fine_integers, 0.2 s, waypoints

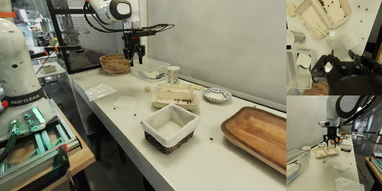R 526 -51 197, 0 -7 -100, -100 -3 1, 65. Camera 19 -688 405, 58 68 -46, 74 -67 -5
52602,-5146,19747,22114,-21494,758,6510

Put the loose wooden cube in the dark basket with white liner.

56342,-6309,16907,23807,-20168,353,6539
